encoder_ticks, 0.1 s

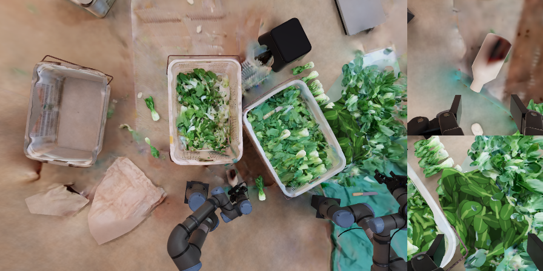R joints -71 -54 -112 -76 82 15, 376 -543 619, 50 1 -87, 1 -100 -1, 88. L joints -142 -68 -149 -52 95 -101, 70 220 253, 7 4 -100, 74 -67 3, 56. Camera 565 617 2193, -7 -6 -100, 13 -99 5
1238,1439,774,1185,2978,2223,88,435,1272,348,1456,3128,904,56

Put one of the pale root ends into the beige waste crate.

1238,1439,774,1185,2978,2223,88,316,1094,357,1609,3108,733,55
